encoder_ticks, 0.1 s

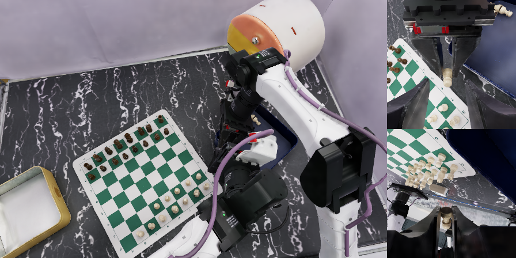R joints 14 133 121 -87 -28 29, 358 -117 119, -24 42 -88, -32 -89 -34, 14. L joints -66 119 90 -9 -47 -8, 321 -116 151, 89 -19 -41, -34 -88 -33, 46. Camera 144 2 754, 39 -7 -92, -18 -98 0
2212,3566,3430,1060,1725,2375,14,1301,3401,3071,1945,1515,1960,46

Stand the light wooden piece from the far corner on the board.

2214,3562,3430,1061,1725,2374,0,1308,3413,3071,1958,1510,1967,48
